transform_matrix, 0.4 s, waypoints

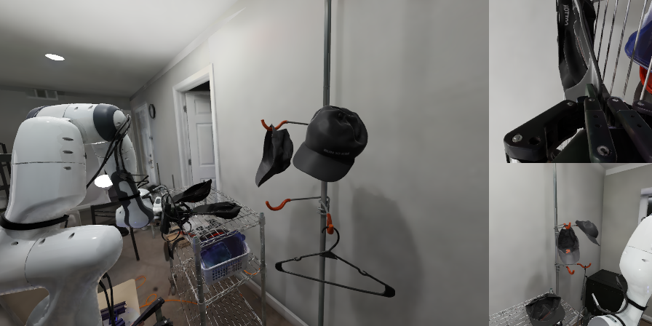R 440 365 41, 97 -6 -22, -22 -6 -97, 8. Camera 135 -519 444, 59 79 -15, 80 -60 -4
matrix: -0.042 -0.224 0.974 0.440 -0.997 -0.059 -0.057 0.365 0.070 -0.973 -0.221 0.041; gripper: 0.008

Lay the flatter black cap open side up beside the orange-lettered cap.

matrix: -0.041 -0.229 0.973 0.440 -0.997 -0.056 -0.055 0.364 0.067 -0.972 -0.226 0.040; gripper: 0.025
